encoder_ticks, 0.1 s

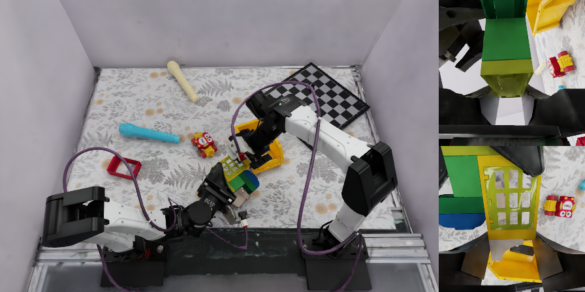R joints 37 98 84 -66 -37 -92, 240 -35 155, -24 56 -79, 77 61 19, 63. L joints -81 74 16 45 -47 95, 194 44 168, 84 -53 -14, 1 28 -96, 32. Camera -174 35 950, 50 1 -87, -1 -100 -1
2468,3164,3008,1298,1628,1004,63,1128,2892,2234,2563,1510,3127,32

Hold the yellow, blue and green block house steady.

2468,3164,3008,1298,1628,1005,23,1129,2892,2237,2569,1511,3132,0
